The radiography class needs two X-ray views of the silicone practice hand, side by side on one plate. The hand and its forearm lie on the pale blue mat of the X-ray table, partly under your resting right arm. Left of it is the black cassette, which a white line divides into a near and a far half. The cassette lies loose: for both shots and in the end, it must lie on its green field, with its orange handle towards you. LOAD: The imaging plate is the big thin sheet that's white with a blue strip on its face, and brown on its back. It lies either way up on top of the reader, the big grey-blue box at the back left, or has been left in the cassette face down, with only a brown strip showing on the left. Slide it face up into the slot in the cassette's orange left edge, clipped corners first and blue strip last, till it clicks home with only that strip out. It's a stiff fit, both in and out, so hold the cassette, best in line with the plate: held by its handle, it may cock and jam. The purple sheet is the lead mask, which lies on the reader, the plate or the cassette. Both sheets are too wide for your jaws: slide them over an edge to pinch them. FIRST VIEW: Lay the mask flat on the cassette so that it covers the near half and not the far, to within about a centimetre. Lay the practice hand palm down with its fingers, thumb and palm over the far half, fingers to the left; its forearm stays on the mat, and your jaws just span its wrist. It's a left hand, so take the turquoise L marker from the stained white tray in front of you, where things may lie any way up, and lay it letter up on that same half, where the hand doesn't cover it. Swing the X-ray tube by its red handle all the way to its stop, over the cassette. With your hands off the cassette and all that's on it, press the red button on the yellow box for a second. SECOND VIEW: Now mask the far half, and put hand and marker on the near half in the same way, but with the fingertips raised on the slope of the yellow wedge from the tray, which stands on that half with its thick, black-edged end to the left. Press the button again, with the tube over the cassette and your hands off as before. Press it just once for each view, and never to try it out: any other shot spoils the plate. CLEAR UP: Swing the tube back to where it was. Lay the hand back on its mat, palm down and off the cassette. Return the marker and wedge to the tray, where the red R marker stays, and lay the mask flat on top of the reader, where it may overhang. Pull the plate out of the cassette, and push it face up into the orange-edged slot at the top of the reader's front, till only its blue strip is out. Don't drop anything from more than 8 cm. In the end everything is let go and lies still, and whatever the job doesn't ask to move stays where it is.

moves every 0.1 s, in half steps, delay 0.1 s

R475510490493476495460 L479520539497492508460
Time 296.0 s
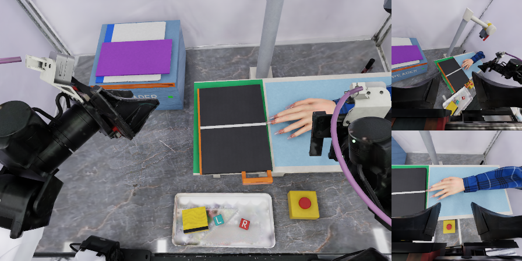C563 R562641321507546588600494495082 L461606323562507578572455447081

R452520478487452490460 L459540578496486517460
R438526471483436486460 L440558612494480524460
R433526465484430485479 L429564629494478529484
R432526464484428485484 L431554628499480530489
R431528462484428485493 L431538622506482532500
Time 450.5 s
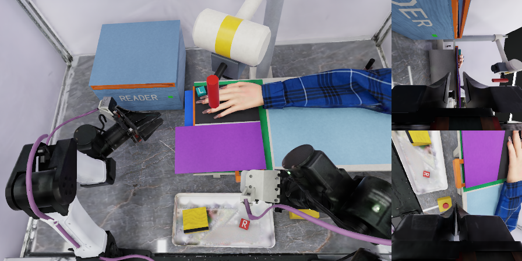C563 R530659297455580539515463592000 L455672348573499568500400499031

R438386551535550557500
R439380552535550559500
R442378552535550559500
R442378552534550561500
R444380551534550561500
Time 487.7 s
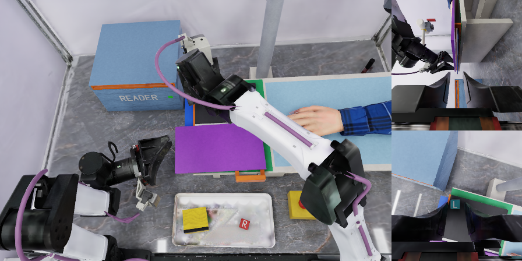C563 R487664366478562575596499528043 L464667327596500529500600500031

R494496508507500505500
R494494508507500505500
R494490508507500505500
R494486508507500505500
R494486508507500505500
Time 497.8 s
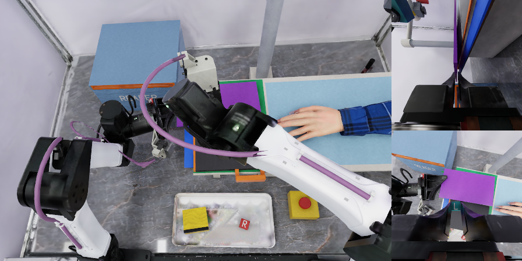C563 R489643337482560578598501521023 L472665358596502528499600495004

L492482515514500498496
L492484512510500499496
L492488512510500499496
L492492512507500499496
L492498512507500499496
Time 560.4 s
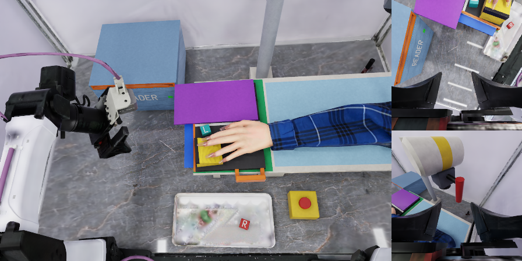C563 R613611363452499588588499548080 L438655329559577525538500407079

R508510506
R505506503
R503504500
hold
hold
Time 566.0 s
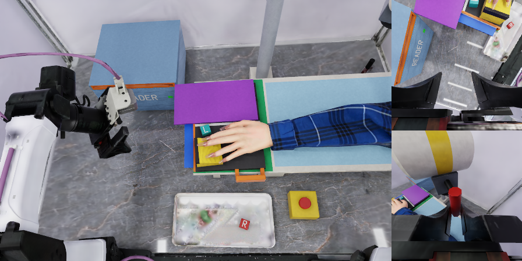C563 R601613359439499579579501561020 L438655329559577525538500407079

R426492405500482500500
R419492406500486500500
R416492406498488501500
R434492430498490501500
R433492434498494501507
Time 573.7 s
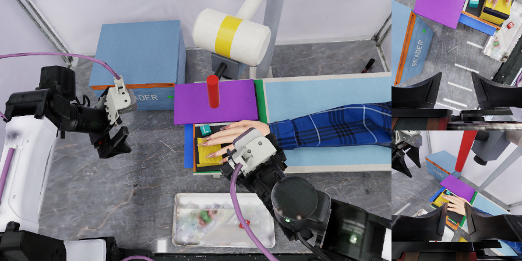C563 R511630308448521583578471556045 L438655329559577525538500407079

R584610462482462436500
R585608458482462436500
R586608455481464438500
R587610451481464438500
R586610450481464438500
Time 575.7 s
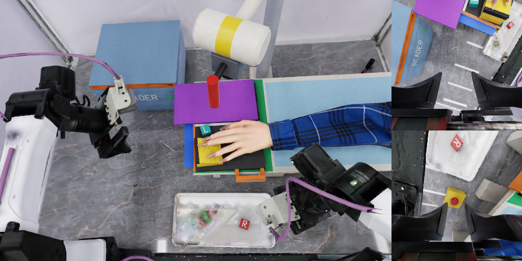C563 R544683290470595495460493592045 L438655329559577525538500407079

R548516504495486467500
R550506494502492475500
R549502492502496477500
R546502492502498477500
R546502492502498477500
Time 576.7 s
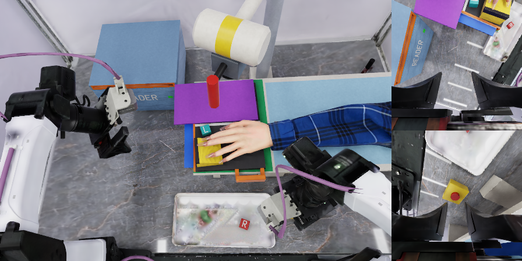C563 R549684291484598492454500589045 L438655329559577525538500407079

R500506497
R499506496
R497506497
R497504497
R494502500
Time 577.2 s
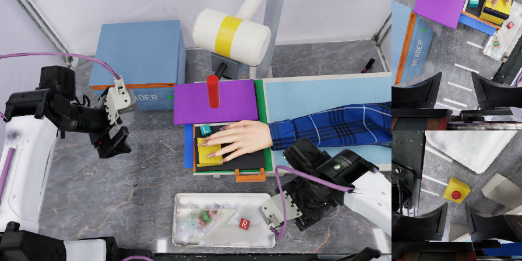C563 R550685290485599492454501589045 L438655329559577525538500407079

R496500501
R496500501
R496500501
R496500501
R496500501
R496500501
hold
R497500500500500503460
R497500500498500501460
R499500498498500501467
hold
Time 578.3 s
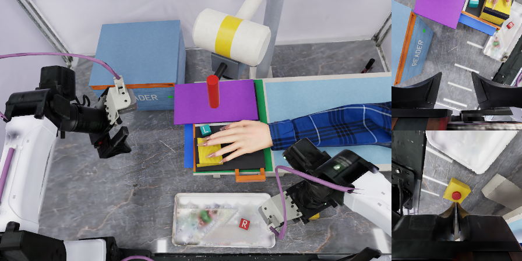C563 R550685290485598491454501589000 L438655329559577525538500407079

hold
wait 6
R492516507503500500500
R488530510504502502500
R488534510
R492536507
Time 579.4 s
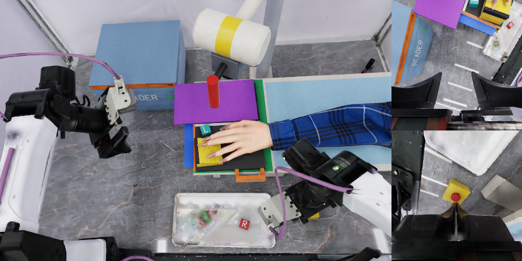C563 R549688291484598492454500589000 L438655329559577525538500407079

R492530507
R495530504
R497522503
R498520501
R499518498499500498500
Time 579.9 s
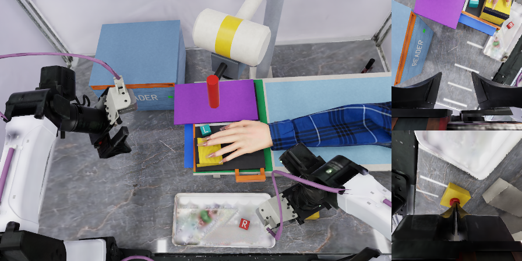C563 R548692291483598493454499589000 L438655329559577525538500407079

R502520496
R503522492
R503522492
R503520492
R505516493
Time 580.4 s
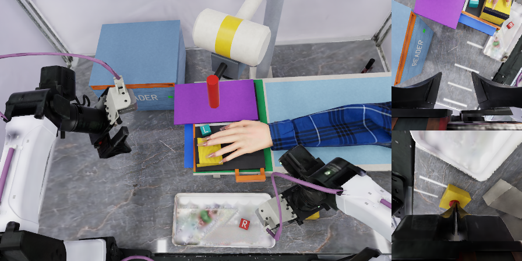C563 R548694291483598493454498589000 L438655329559577525538500407079

R505512493
R503512492
R503512492496500495500
R503512492
R503512492496502495500
R505512493
R505512493
R505512493
R503512492
R503512492
R505512493
R505512493
R510478484490502495500
R515444477488504492500
R502414487496508501500
R490396495505512509500
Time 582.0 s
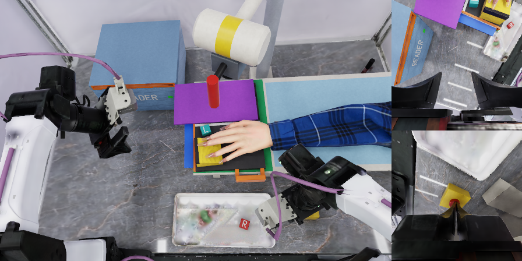C563 R549690291484598492455500589000 L438655329559577525538500407079

R479402500514522520500
R469414500519530526500
R466430500519536531500
R463436503520540533500
R458434512523542536500
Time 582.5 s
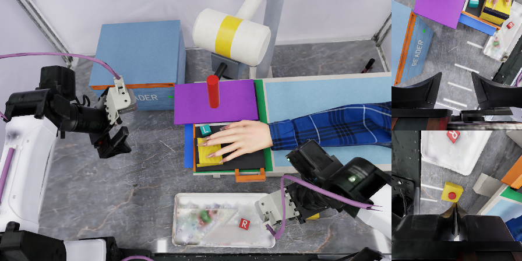C563 R545676291472596505468485594000 L438655329559577525538500407079

R454430521525542539500
R453428528527542540500
R455428533528544542500
R454424539528546542500
R454422542531548542500
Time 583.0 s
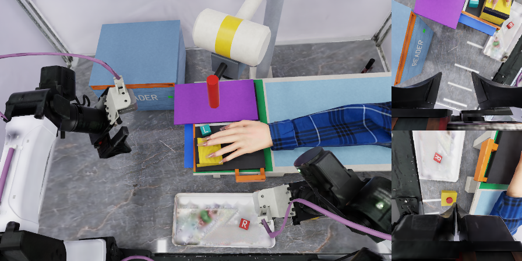C563 R537667291455586524492470595000 L438655329559577525538500407079

R455420546529548543500
R455418549531550545500
R456414553529550546500
R455412555529552546500
R453410556530552548500
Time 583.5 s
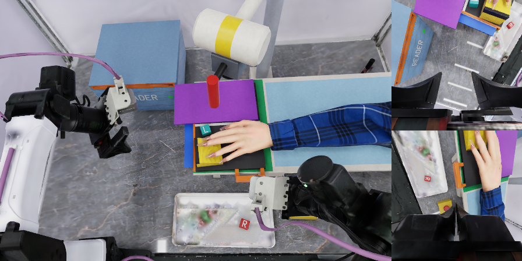C563 R530658295446572544519460590000 L438655329559577525538500407079

R453404559530552551500
R451398563531554552500
R453396564530556553500
R451394563530556553500
R451384563530556556500
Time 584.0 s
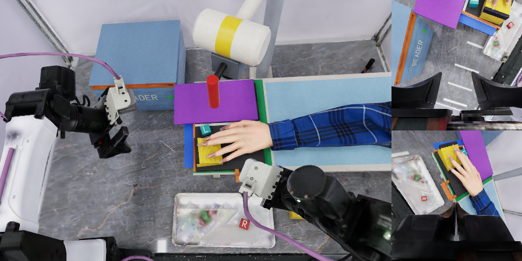C563 R522650300447557563546457578000 L438655329559577525538500407079

R451374563532556559500
R453370562532556559500
R454372558531556560500
R459374554531558560500
R462376551531558560500
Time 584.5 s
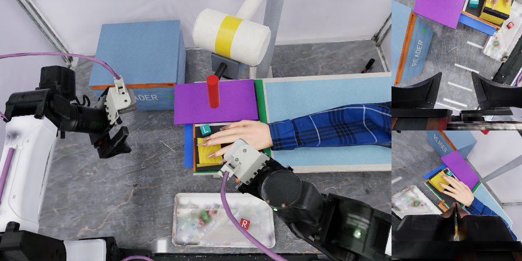C563 R511639307454538580571461559000 L438655329559577525538500407079

R465376548532558562500
R470376544529558562500
R473378542528556563500
R474378538528556563500
R477382535528556563500
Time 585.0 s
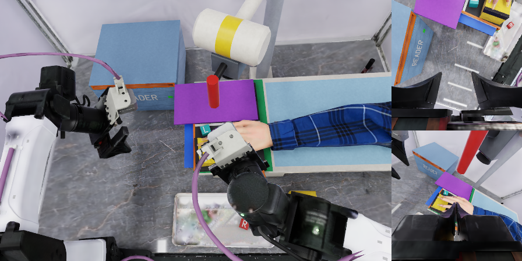C563 R502628313470518594590473534000 L438655329559577525538500407079

R479388531525554560500
R482394528522552560500
R496412520517542551500
R509430511513530539500
R520448504509522529500
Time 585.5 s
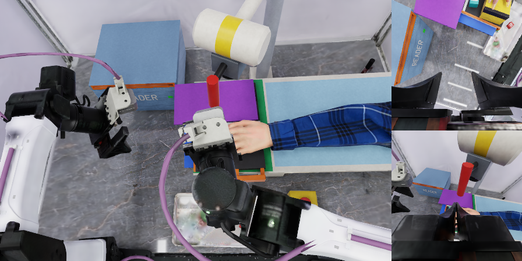C563 R495618317488504599599490512000 L438655329559577525538500407079

R520454502507516523500
R516458500507512520500
R513462500506510519500
R510466499504508517500
R507476499502506511500
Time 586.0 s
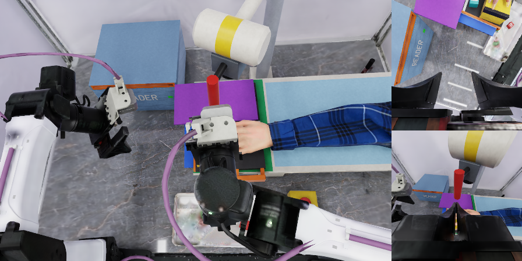C563 R497614318494500600600498506000 L438655329559577525538500407079

R504488499501502504500
hold
R500504500
R500506500
R500506500
R500506500
R500506500
R500506500
R500506500
R500506500
R500506500
R500506500
R500506500
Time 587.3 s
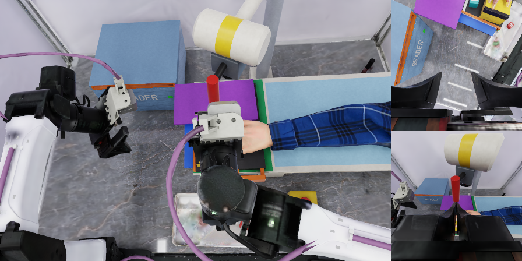C563 R497612318496499600600501504000 L438655329559577525538500407079

hold
hold
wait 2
R503500500500500500540
R503498500500500500540
R503498500500500500538
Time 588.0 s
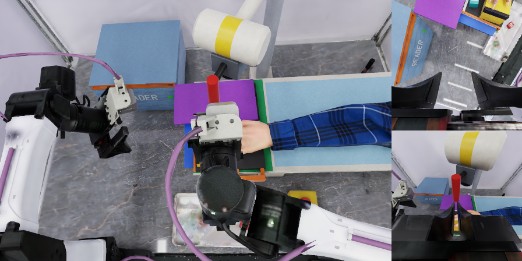C563 R497612318495500600600500505037 L438655329559577525538500407079

R503496500501500502507
R500496500
hold
hold
hold
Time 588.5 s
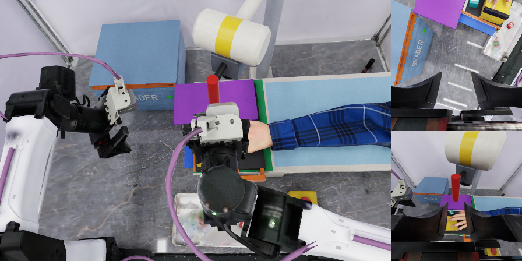C563 R498612317495500600600499505043 L438655329559577525538500407079

hold
hold
R501500520500514503500
R504500536498524501500
R504502544498530501500
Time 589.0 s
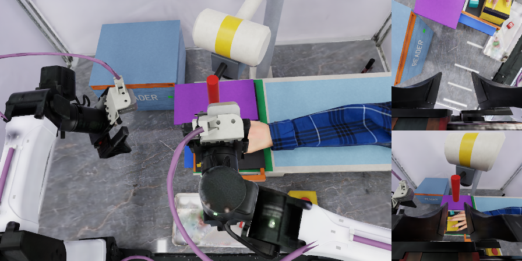C563 R497612318496499600600500504043 L438655329559577525538500407079

R503502537500526500500
R506502532500524500500
R505498527498520501500
R503492529500520503500
R502494530500520503500
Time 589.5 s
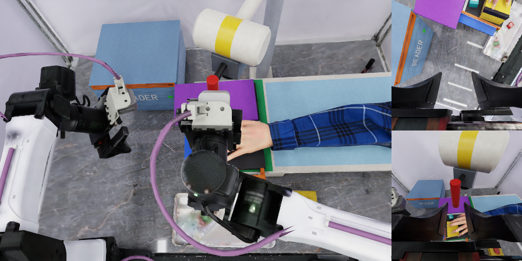C563 R497612324508499600600501492043 L438655329559577525538500407079

R501502526499518498500
R501504526499518498500
R501504526499518498500
R503502521499514498500
R502500514500512500500
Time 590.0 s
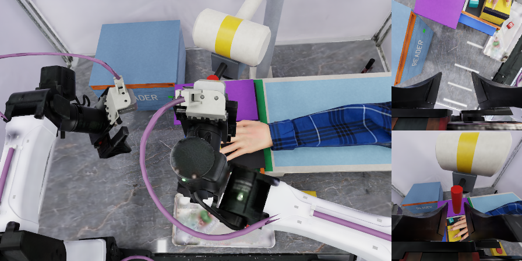C563 R497612328515499599599501485043 L438655329559577525538500407079

R502500509499508498500
R502500506499508498500
R501500507499506498500
R501502507499506498500
R501504507
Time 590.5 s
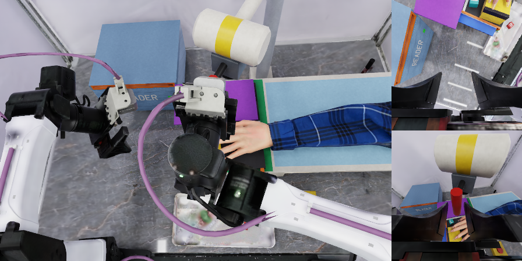C563 R497611328517499599599502483043 L438655329559577525538500407079

R501508504
R501506502
hold
hold
hold
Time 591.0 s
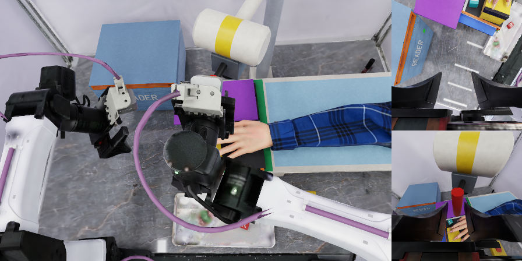C563 R497612329519499598598499481043 L438655329559577525538500407079

hold
R500498500500500503475
R500498500500500503475
R500498500500500503481
R496500501
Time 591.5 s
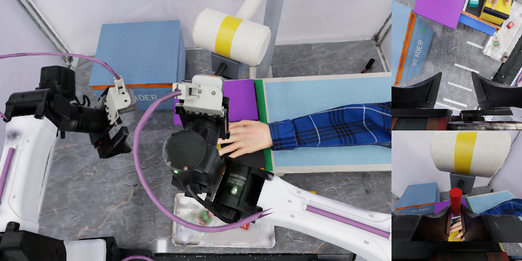C563 R498612329520500598598500480020 L438655329559577525538500407079

R496500501
R496500501
R496500501
R496500501
R523500490500500500500
R548500480500502500500
R575500470
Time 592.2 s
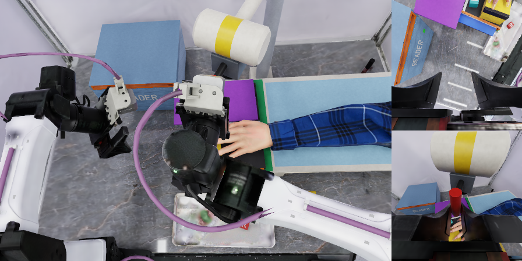C563 R498612329519500598598500481020 L438655329559577525538500407079

R597500462500504497500
R609500462500506497500
R615500465500506497500
R591500474500506497500
R595500479500500497500
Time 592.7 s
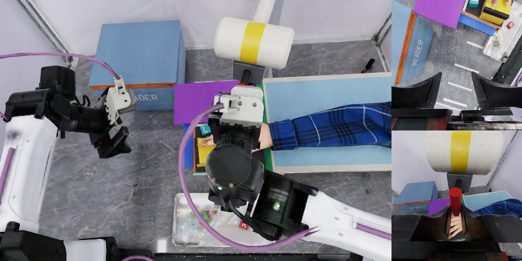C563 R513612323515500599599501485021 L438655329559577525538500407079

R599500483500494497500
R605502484500492497500
R613502487499488496500
R613502493500482497500
R602502496502478496500
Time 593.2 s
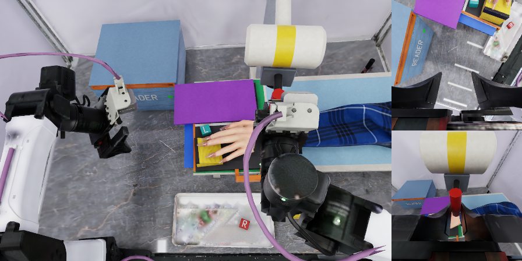C563 R528612320504500600600500496021 L438655329559577525538500407079

R606502501502474496500
R599502508502470496500
R580502508503466497500
R570502511505462496500
R559502513505456496500
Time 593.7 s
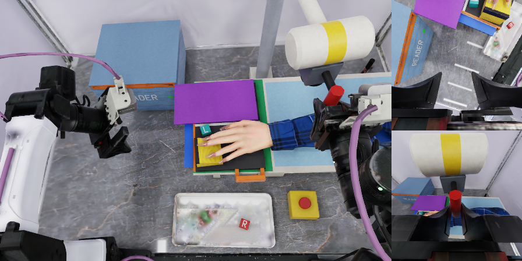C563 R551611322491501600600501509021 L438655329559577525538500407079

R550502512505454496500
R548500516506452495500
R540500519506444495500
R533500517506444495500
R533500519506442495500
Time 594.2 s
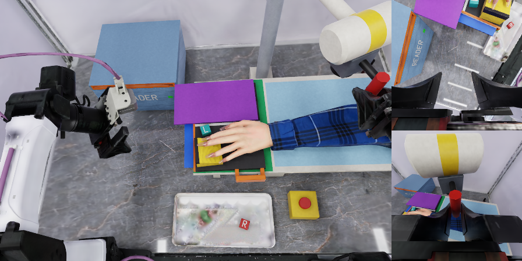C563 R569611328474500597597501526021 L438655329559577525538500407079

R531502521506442495500
R528502521505444493500
R532500525505444493500
R536500530505444493500
R528500523505450493500
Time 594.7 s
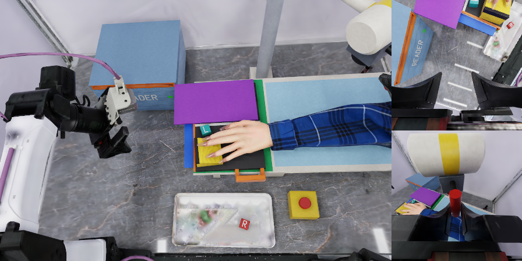C563 R581612336451500587587501549021 L438655329559577525538500407079

R530500529506462495500
R533502532505472496500
R533500532505480496500
R545500546505488496500
R550502555505494496500
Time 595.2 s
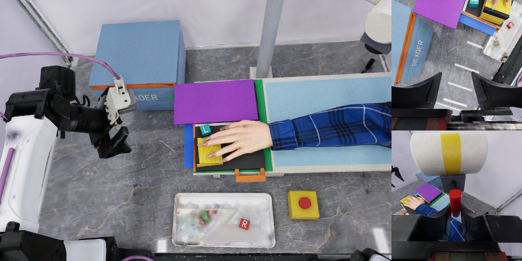C563 R589612343436500577577501564021 L438655329559577525538500407079

R543502547
R547502557503504497500
R548502562503506497500
R553502571503508497500
R554502575503508497500
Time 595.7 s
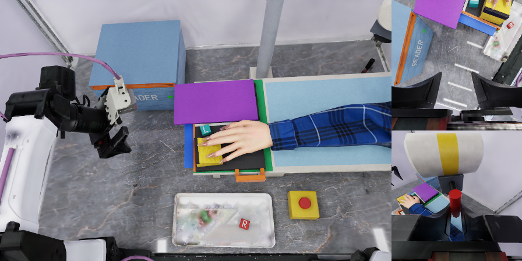C563 R597612354433500575575501567021 L438655329559577525538500407079

R547502570503508497500
R542502567503508497500
R536502561502508499500
R531502555502508499500
R526502549502508499500
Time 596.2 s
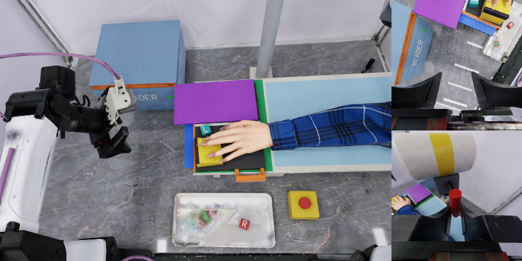C563 R604612365433499574574500567020 L438655329559577525538500407079

R523502546502510499500
R521502543502510499500
R518502540500510497500
R516502534500510497500
R516502531502510499500
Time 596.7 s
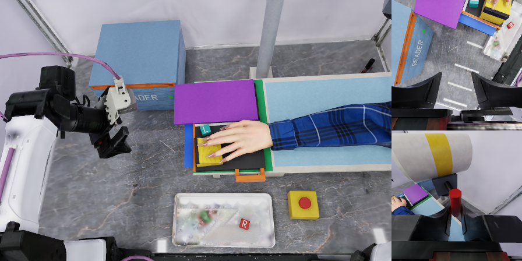C563 R606612370432499574574501568020 L438655329559577525538500407079

R515502529503512497500
R515502529503512497500
R516502531503512497500
R519502534503512497500
R519502534503512497500
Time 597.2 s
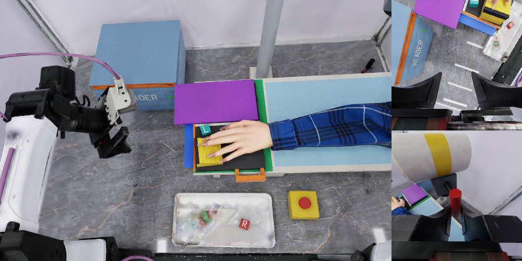C563 R607612372432499573573501568020 L438655329559577525538500407079

R516502528503512497500
R514502522503512497500
R511502519503512497500
R511502519503512497500
R513502518503512497500
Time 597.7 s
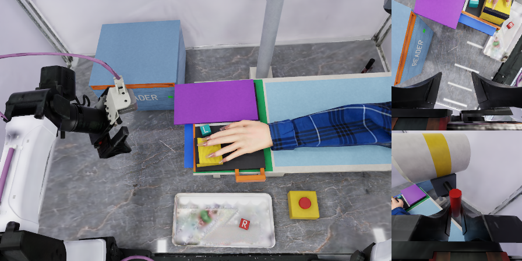C563 R608612374432499574574501568020 L438655329559577525538500407079

R513502518503512497500
R510502515503510497500
R510502515502510499500
R512502514502510499540
R512502514502510499540
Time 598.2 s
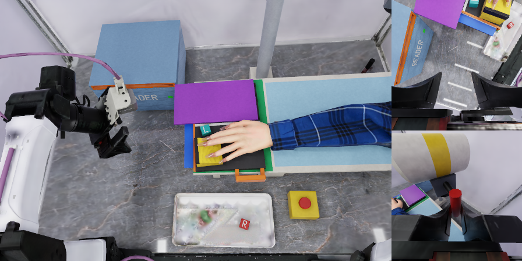C563 R609612375434499575575501566029 L438655329559577525538500407079

R506502510503506497540
R496498501503498497524
R490494495503494497520
R489494494503492497510
R489494494503492497500
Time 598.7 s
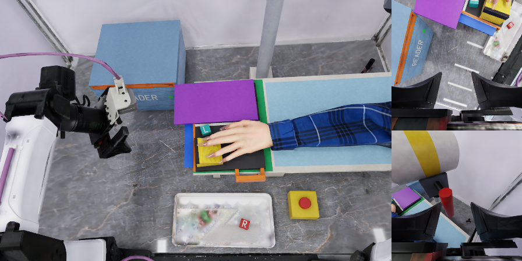C563 R611613377439500579579501561080 L438655329559577525538500407079

R492496494503494497500
R492496494503494497500
R511496467500516497500
R530498440500536497500
R519508399498540494500
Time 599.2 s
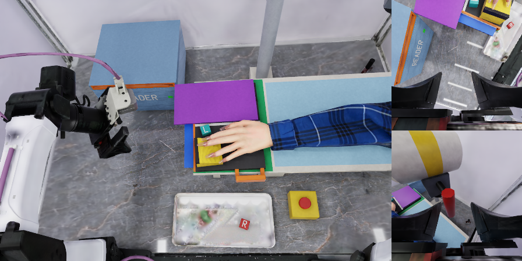C563 R610615375439500579579501561080 L438655329559577525538500407079

R504496373498536486500
R468486367502518472500
R436500373498502467500
R404538401488490468500
R388572422480482470500
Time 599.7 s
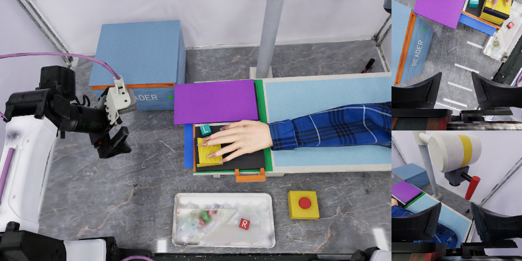C563 R603610352449505586584484552080 L438655329559577525538500407079

R372594443474474470500
R368604450471472469500
R373604448472470464500
R378600441475468461500
R386592435476464457500
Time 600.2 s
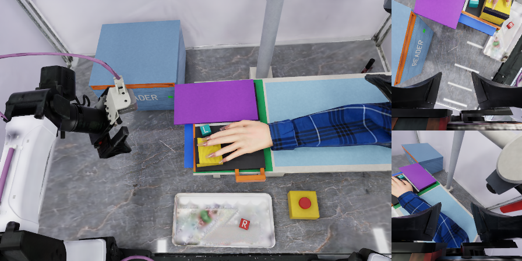C563 R576621345434524571565473571080 L438655329559577525538500407079

R393584431476464457500
R401576427476464457500
R408564426476464457500
R414552431480464459500
R417550434480464459500
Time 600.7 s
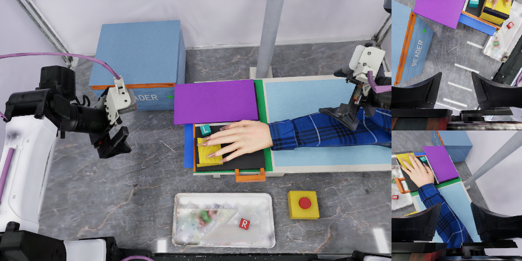C563 R552631336425547548535466587080 L438655329559577525538500407079

R418564438482462457500
R419574440483462456500
R427584436486464459500
R435586437488466465500
R468568454491480474500
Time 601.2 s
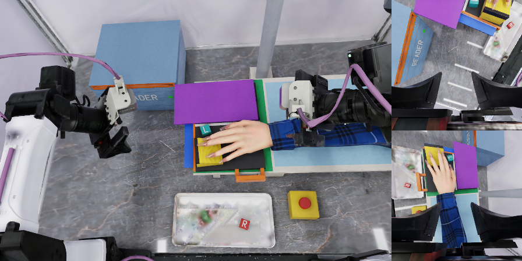C563 R532639326427564525500464593080 L438655329559577525538500407079

R497558469490492482500
R515538484490502488500
R518532487491504492500
R515528487489504494500
R515526487489504494500
